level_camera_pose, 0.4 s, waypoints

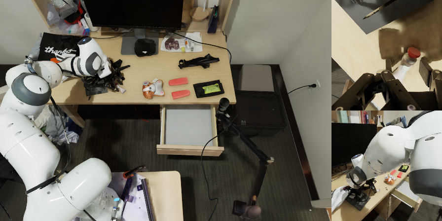R -282 1065 697, 29 95 -12, 38 0 92, 46. Camera 1080, 0 89 45, 100 0 0
R430766424529595488538500592046

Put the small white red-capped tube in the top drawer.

R429766424528595488538501592046
